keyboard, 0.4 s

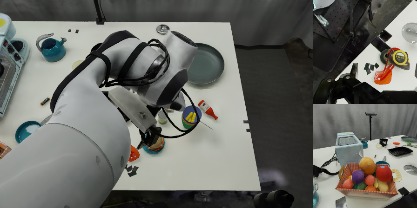R -81 670 222, -42 82 -39, -68 0 73, 87. Camera 974, 0 89 45, 100 0 0

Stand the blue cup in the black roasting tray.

> d51 f25 w16 k3 e12 j5
